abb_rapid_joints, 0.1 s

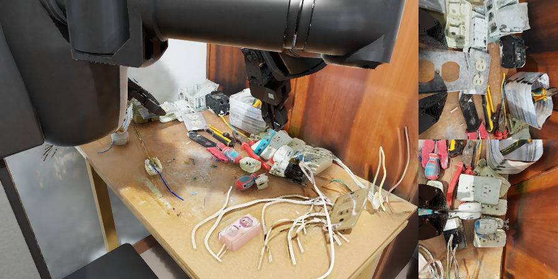R joints 89 -126 -75 -116 -138 21 -61, 449 -162 144, 35 3 -94, 8 -100 0, 3. L joints 33 4 2 -151 -14 67 -26, 333 213 87, 68 -19 -70, -27 -96 1, 68. Camera -183 -643 595, 54 65 -53, 77 -64 0
T_ROB_R: MoveAbsJ [89.4,-126.2,-74.6,-115.7,-137.7,20.8,-60.9], vmax, fine, tool0;
T_ROB_R: g_MoveTo 3.4;
T_ROB_L: MoveAbsJ [32.9,4.5,1.8,-151.1,-13.9,67.3,-25.7], vmax, fine, tool0;
T_ROB_L: g_MoveTo 68.1;

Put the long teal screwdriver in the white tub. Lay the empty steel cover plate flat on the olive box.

T_ROB_R: MoveAbsJ [90.1,-128.7,-75.3,-117.3,-134.4,15.7,-62.5], vmax, fine, tool0;
T_ROB_R: g_MoveTo 0.0;
T_ROB_L: MoveAbsJ [32.6,3.4,3.2,-152.1,-8.1,69.6,-17.7], vmax, fine, tool0;
T_ROB_L: g_MoveTo 54.5;
